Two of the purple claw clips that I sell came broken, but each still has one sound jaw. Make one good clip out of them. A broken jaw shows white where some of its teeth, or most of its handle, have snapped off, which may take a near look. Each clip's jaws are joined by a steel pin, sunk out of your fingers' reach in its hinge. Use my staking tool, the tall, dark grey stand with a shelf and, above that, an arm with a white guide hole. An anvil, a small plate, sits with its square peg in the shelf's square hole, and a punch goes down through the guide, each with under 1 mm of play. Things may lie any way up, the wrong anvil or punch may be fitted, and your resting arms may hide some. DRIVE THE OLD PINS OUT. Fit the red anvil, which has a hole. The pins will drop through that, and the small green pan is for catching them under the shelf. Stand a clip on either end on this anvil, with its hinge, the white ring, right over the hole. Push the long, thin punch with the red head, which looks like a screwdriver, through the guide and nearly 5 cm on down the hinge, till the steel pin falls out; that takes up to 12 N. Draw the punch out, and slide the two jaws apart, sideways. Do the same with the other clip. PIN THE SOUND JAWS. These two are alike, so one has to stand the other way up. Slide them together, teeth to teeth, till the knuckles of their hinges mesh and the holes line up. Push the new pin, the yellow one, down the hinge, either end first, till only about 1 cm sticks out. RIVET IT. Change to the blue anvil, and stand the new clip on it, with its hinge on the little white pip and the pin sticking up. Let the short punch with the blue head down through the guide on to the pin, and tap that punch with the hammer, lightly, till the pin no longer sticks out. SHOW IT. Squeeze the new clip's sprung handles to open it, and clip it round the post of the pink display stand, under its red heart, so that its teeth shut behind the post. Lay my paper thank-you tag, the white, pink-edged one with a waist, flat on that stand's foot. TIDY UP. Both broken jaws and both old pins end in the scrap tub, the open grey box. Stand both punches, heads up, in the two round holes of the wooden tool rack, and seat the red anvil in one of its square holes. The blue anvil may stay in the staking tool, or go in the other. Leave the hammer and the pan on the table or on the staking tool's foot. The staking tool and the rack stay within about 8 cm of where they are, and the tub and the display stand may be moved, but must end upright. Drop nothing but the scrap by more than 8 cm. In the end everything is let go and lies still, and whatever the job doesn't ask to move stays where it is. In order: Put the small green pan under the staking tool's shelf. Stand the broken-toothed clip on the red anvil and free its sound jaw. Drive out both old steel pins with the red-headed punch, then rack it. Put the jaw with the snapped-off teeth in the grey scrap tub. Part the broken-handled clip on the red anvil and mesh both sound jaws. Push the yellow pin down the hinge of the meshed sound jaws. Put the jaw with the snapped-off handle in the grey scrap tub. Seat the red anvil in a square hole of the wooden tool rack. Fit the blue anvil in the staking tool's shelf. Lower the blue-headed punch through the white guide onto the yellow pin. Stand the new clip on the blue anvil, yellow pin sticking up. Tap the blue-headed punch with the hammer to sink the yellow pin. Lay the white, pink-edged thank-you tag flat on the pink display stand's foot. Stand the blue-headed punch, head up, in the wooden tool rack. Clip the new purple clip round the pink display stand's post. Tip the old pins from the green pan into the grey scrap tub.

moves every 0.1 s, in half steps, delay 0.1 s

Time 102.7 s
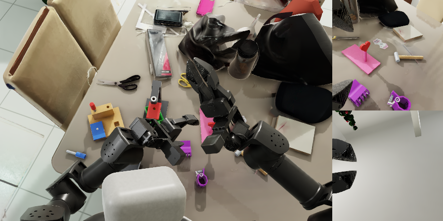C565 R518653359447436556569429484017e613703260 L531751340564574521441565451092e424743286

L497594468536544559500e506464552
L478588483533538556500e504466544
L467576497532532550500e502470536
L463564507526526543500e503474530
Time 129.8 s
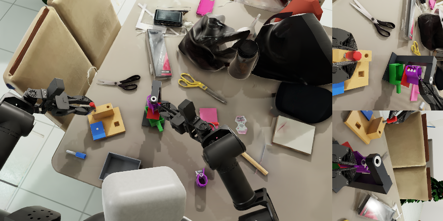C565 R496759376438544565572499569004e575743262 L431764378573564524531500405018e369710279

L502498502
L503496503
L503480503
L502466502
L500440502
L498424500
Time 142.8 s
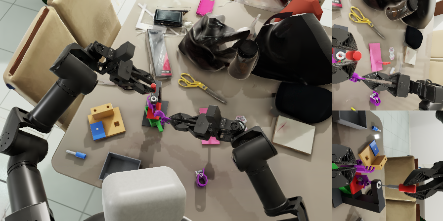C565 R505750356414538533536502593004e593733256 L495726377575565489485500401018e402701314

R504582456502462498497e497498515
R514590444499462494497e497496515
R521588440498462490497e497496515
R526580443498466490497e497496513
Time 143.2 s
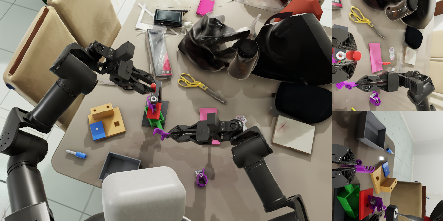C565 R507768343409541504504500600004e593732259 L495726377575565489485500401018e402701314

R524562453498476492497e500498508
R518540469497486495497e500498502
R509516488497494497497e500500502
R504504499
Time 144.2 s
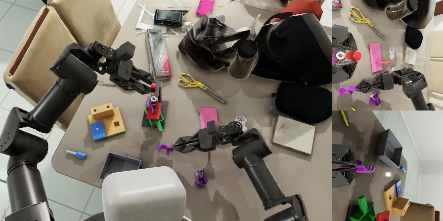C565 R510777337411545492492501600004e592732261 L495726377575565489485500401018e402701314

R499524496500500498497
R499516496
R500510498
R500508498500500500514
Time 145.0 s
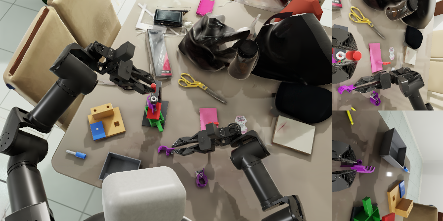C565 R510781337411545492492500600013e591733261 L495726377575565489485500401018e402701314

hold
hold
R508496500
R516492500
R521490501
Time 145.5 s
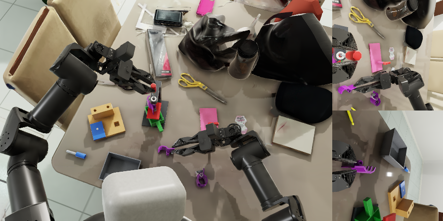C565 R511782337411545492492500600013e591733261 L495726377575565489485500401018e402701314

R519490502
R519490502
R515492503
R515486503500500500520
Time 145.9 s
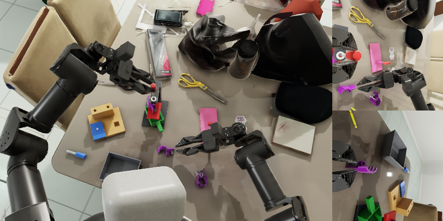C565 R515780337411545492492500600013e593732261 L495726377575565489485500401018e402701314

R517476502500500500520
R517470504500500500515
R515470503502500500506
R515474503
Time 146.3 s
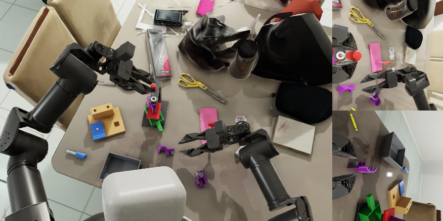C565 R518776337411546492492501600032e595730260 L495726377575565489485500401018e402701314

R509484502
R502494500
R500496500
hold
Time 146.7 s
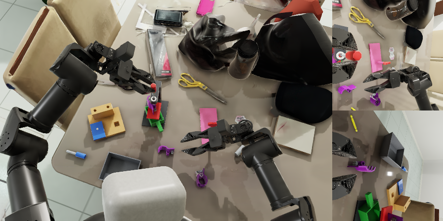C565 R519774337411546493492500600033e596729260 L495726377575565489485500401018e402701314

hold
R498496502e500500500
R492492510501504504500e500500500
R482484521503510505500e500500500
R472478529504514507500e502498500
R467472534504516509500e502498500
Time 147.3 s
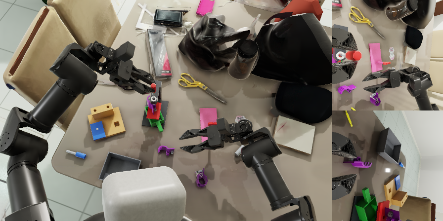C565 R517771341410543498497499600033e596729260 L495726377575565489485500401018e402701314

R464468539506520509500e502498500
R459462546506522509500e502498500
R459460544504524509500e500498502
R458458549503528512500e502498500
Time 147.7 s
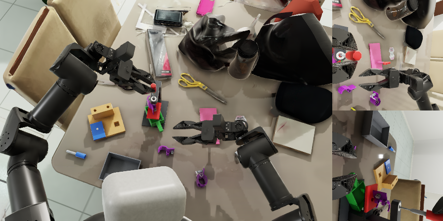C565 R508763352408536518517495598033e596729260 L495726377575565489485500401018e402701314

R461456546503528512500e502498500
R465460543500530510500e502496502
R468460540500530508500e504496501
R470468531497530507500e502496502
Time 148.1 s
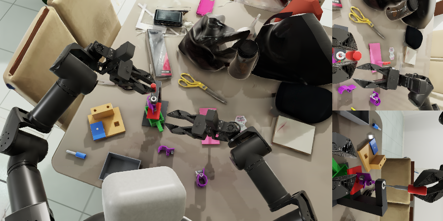C565 R502756361412529537538497593033e597728260 L495726377575565489485500401018e402701314

R473472527497530507500e502496500
R477478517495528503500e502496500
R484484512492528502500e502496502
R487486505494526499500e504496499
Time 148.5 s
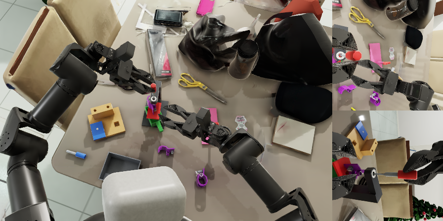C565 R498750368423528558561503579033e598728260 L495726377575565489485500401018e402701314

R491496496493524497500e504496499
R493498489495522495500e504496499
R496502484492522494500e502498500
R497502480492520494500e502498500
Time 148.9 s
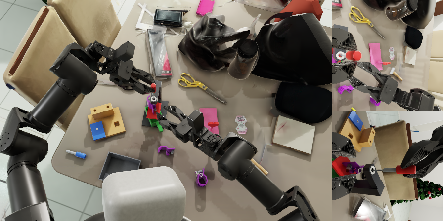C565 R498751367435533568573504568033e598727260 L495726377575565489485500401018e402701314

R501502477496516493500e502496500
R503504477496514493500e504496499
R503506477494512493500e502498500
R503504479496508493500e500498502
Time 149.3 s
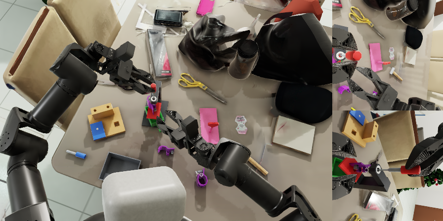C565 R499752363447540575582503557033e599726259 L495726377575565489485500401018e402701314

R504502483499506494500e502498500
R503502487499506496500e500498500
R500502492e500500502
R499502496e498500502
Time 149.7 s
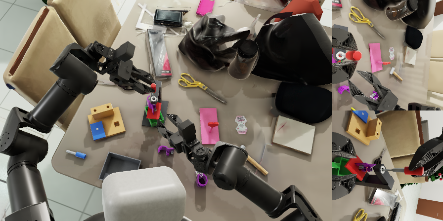C565 R500752360451543576584501553033e599726259 L495726377575565489485500401018e402701314

hold
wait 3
R494506508500510498500
R487514513500520500500
R478518511500520502500
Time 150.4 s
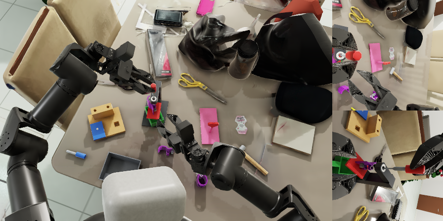C565 R499753362458542580588500547033e595730260 L495726377575565489485500401018e402701314

R484524512498522500500
R483522514498524500500
R483520514498522502500
R482522512498514502500
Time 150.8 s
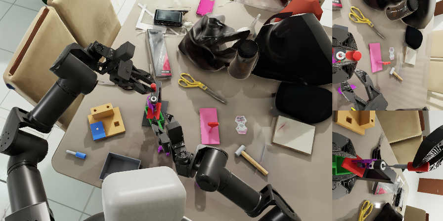C565 R497756365470542586594500533033e586737262 L495726377575565489485500401018e402701314

R486522518500512500500
R488522519500512500500
R486520520498512500500
R491514514498508500500
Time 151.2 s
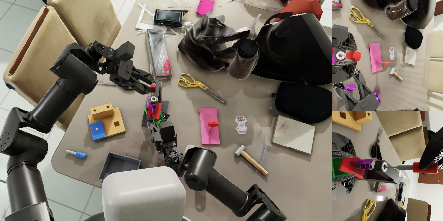C565 R494760369479542588597501523033e578741263 L495726377575565489485500401018e402701314

R493510514
R498510519
R496510519
R494508520
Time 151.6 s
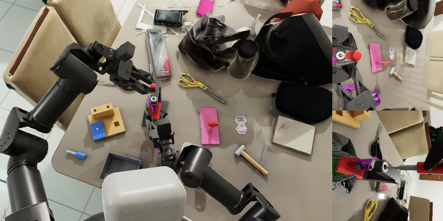C565 R493762371480543588598501522033e575742265 L495726377575565489485500401018e402701314

R496508517
R497506515
R497504507502500500467
R498502502502500500467
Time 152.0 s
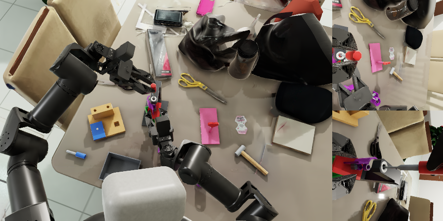C565 R492763374480542588598501522028e573742266 L495726377575565489485500401018e402701314

R500504500500500500476
R500504500498500498491
R500504500498500498491
R500504500500500500491
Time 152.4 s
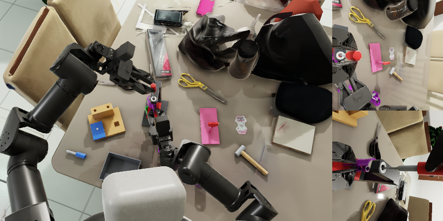C565 R492763374480542588598501522010e573742266 L495726377575565489485500401018e402701314

R504496491
R508488482
R507488486
R507490486
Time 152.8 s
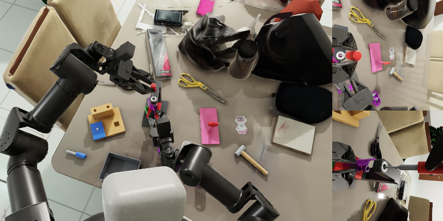C565 R493762372480542588598500522010e575742265 L495726377575565489485500401018e402701314

R512494479
R513494475
R513492475
R511492475
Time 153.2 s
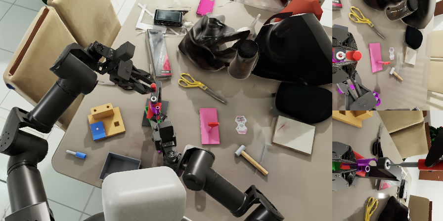C565 R496762367480542588598500522010e578742262 L495726377575565489485500401018e402701314

R510492479
R508492482
R509492484
R507494484
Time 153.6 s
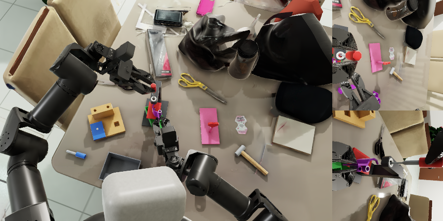C565 R497761363480542588598500522010e581741259 L495726377575565489485500401018e402701314

R506494488
R505486487
R509480484
R510476481
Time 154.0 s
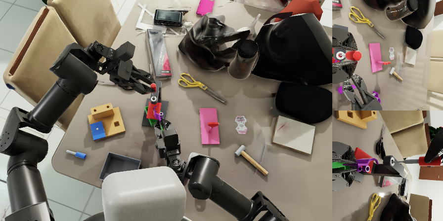C565 R499760361480542588598501522010e583741257 L495726377575565489485500401018e402701314

R510476479
R508478482
R504488491
R502494498
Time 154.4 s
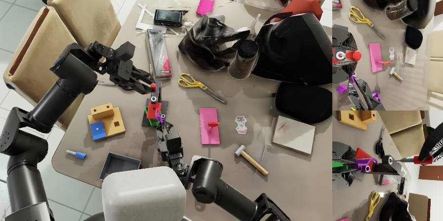C565 R500757357480542588598501522010e585739255 L495726377575565489485500401018e402701314

R500496500
R500494500
R500494500
R500496500
hold
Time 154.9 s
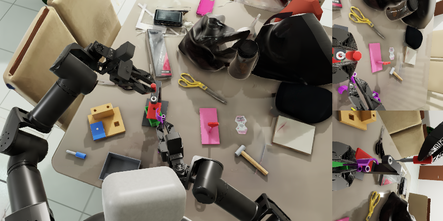C565 R501756357480542588598501522010e585739256 L495726377575565489485500401018e402701314

hold
R485498497498496498490e496500511
R450500489493482497490e495494532
R406498474491462496490e493486557
R381502453488448492490e491474578
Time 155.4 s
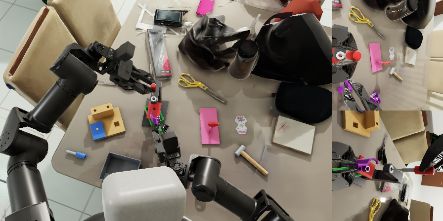C565 R493757354472546584595500532010e585738260 L495726377575565489485500401018e402701314

R373504429485436487490e489462595
R384508404481430482490e487448604
R411510389482428475490e487436604
R448518381483430471490e485426598
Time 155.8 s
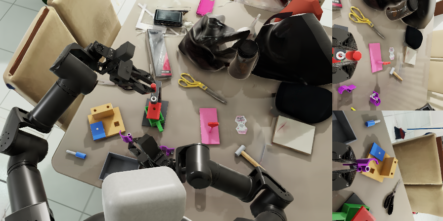C565 R466760331441564550564499577010e582728280 L495726377575565489485500401018e402701314

R486520386483438469490e489422585
R515520404485450469490e487428569
R528514432490464474490e489440550
R522508462494478483490e495462530
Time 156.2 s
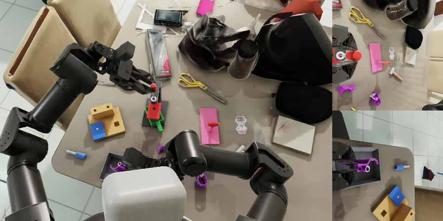C565 R466764311442579520533500594010e580717293 L495726377575565489485500401018e402701314

R510502490498492492490e497484513
hold
hold
hold
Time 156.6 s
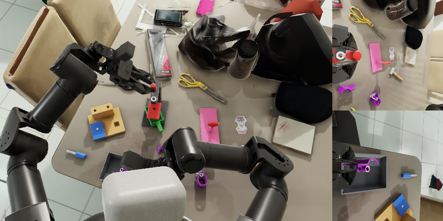C565 R468764308445582515527500596010e580713296 L495726377575565489485500401018e402701314

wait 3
R500514500
R500526500
R501532496
R500530498
R500530498
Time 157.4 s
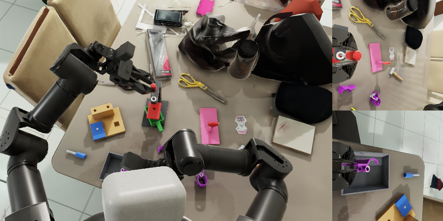C565 R468770308445582516527500596010e580715295 L495726377575565489485500401018e402701314

R501530496
R501528496
R499514496
R500504498
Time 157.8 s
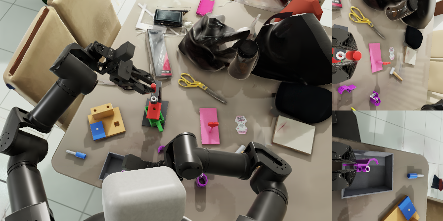C565 R468774308445582515527500596010e580717293 L495726377575565489485500401018e402701314

R500502500498500502514
R500500500500500502513
R502500498500500500511
R499500496
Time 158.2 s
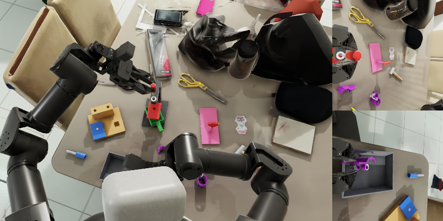C565 R468774308445582515527500596020e581717293 L495726377575565489485500401018e402701314

hold
hold
hold
R504490499
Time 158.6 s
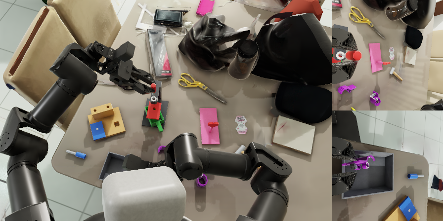C565 R468774308445582515527500596022e581717293 L495726377575565489485500401018e402701314

R508478498
R510470500
R511468502
R511470502
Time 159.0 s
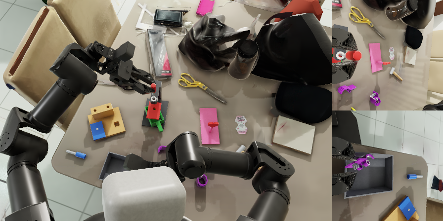C565 R470771307445582514527501596022e582715293 L495726377575565489485500401018e402701314

R511470504
R509476502e510476508
R507476505502500500491e509474510
R507474503502498500491
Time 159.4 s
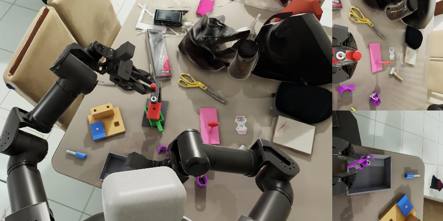C565 R472765307445582514527501596020e584711295 L495726377575565489485500401018e402701314

R507470505502496500493
R507468505
R507468505502496502500
R507470505
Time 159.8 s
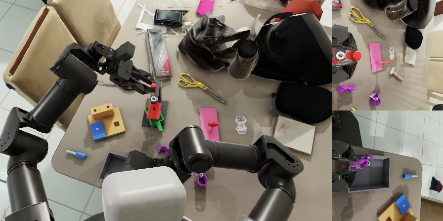C565 R473759306444582513524501597014e585707296 L495726377575565489485500401018e402701314

R507472505502496500500e508468508
R514476507500490500500e515466505
R522482507500484500500
R525484511502484500500
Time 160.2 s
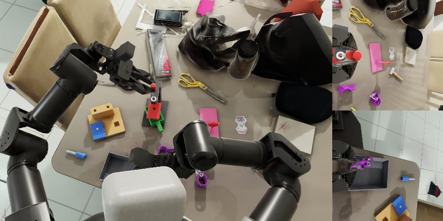C565 R475755307443582509518502598014e587702296 L495726377575565489485500401018e402701314

R523482509502486502500
R516486509502492502500
R516490507502492500500e519472496
R515490505502488500500e521466493
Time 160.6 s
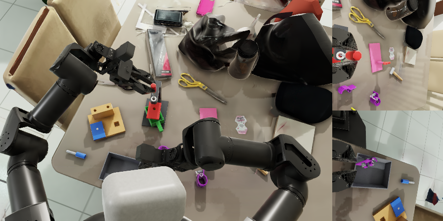C565 R479753308442582504509502600014e591699294 L495726377575565489485500401018e402701314

R520492506502488500500
R517492502500488500500
R515494503500490500500
R513494505502492500500
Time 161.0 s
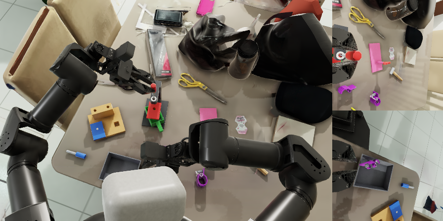C565 R483751308442581498499502600014e596694292 L495726377575565489485500401018e402701314

R511496504502494500500
R509494502500494500500
R508494500500494500500
R509494504502494500500
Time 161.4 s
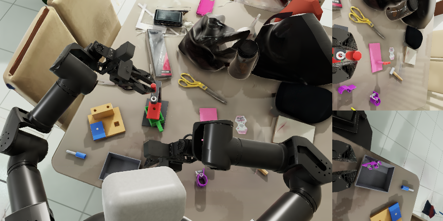C565 R485750309442581496495501600014e597693291 L495726377575565489485500401018e402701314

R509496502500494500500
R507496503500496500500
R507496503500496500500
R507496503500496500500
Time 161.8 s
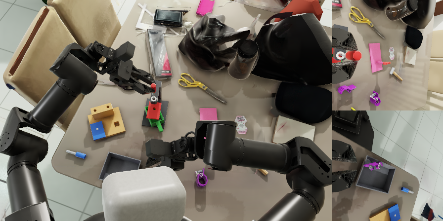C565 R486750309442581493491502600014e599691290 L495726377575565489485500401018e402701314

R507498505500496500500
R505496505502496500500
R507496505502496500500
R507496503
